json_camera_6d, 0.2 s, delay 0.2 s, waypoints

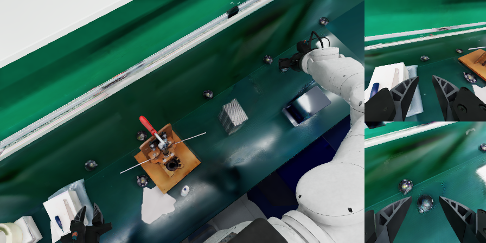R 450 -250 1074, -8 -26 96, 99 -13 5, 60. L -303 284 825, -22 -55 81, 96 -25 9, 39. Camera 975, 0 -33 -94
{"right": {"position": [0.450, -0.250, 1.074], "rotation": [-0.114, -0.956, -0.271, 0.990, -0.132, 0.050], "gripper": 0.060}, "left": {"position": [-0.303, 0.284, 0.825], "rotation": [-0.153, -0.799, -0.582, 0.963, -0.253, 0.094], "gripper": 0.039}}

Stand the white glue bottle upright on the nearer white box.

{"right": {"position": [0.451, -0.250, 1.073], "rotation": [-0.122, -0.955, -0.271, 0.989, -0.140, 0.049], "gripper": 0.060}, "left": {"position": [-0.068, 0.259, 0.857], "rotation": [0.247, -0.709, -0.660, 0.875, 0.456, -0.162], "gripper": 0.040}}
